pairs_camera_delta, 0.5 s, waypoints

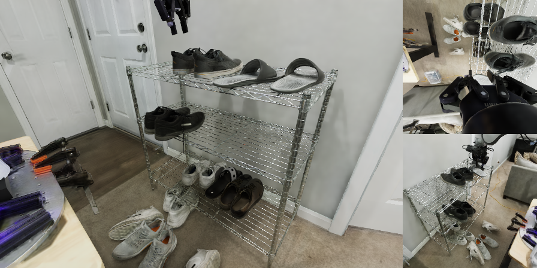R -75 -354 669, 20 89 41, 62 -44 65, 49. Camera 316, -3 -88 -47

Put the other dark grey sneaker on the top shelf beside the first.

position x=-6 y=-1 z=-8 rotation rx=+0.3 ry=+0.3 rz=-1.0 grip=-1
